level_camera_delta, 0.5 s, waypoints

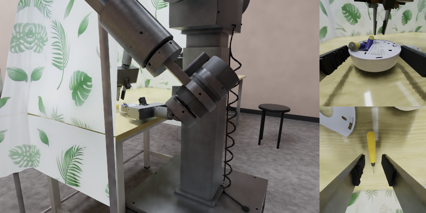R -210 221 1099, -24 96 16, -59 -1 -81, 31. L -130 245 976, -67 9 74, 74 3 67, 92. Camera 278, 0 24 97, 100 0 0

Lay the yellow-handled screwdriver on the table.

R503462487493511494499 L500500500500500500487
